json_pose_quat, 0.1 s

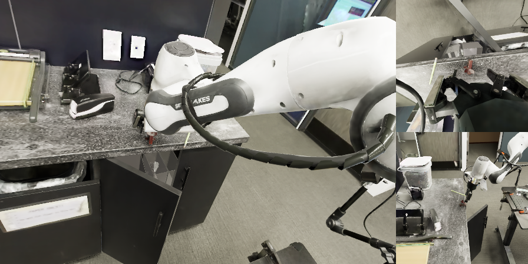R 760 171 73, 31 -2 -95, 6 100 0, 84. Camera 187 360 551, 69 -43 -59, -35 -90 25
{"arm": {"position": [0.760, 0.171, 0.073], "rotation": [0.158, 0.032, 0.987, -0.004], "gripper": 0.084}}

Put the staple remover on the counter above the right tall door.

{"arm": {"position": [0.761, 0.174, 0.069], "rotation": [0.154, 0.089, 0.984, -0.016], "gripper": 0.085}}
